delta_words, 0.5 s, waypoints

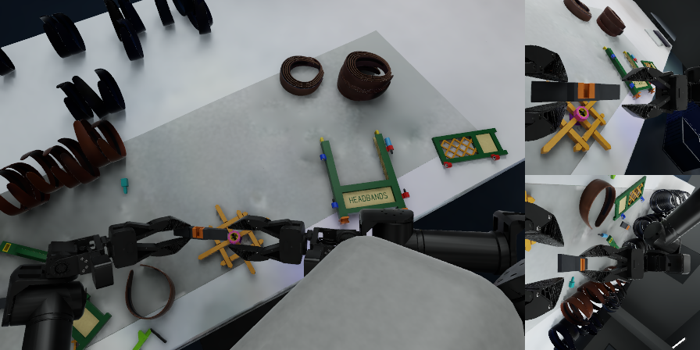R -68 720 142, -97 22 12, -2 -55 84, 41. L -183 744 158, 85 44 29, 1 54 -84, 26. Camera 872, 0 93 38, 100 0 0

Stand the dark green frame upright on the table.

R right 114 up 5 away 79 tipaway 4 ccw 1 tipright 30 open 1 L right 0 close 26
